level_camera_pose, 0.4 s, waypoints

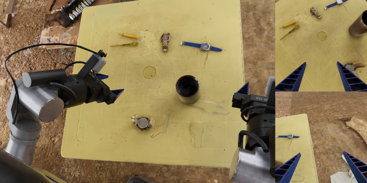R 164 680 204, 23 55 80, 96 0 -27, 103. L -286 710 272, 39 82 41, 73 0 -69, 76. Camera 858, -26 92 30, 96 28 0
R541670301523555580596500473103 L429677318539582541573500431076

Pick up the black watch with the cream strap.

L429683307557580518531499405076
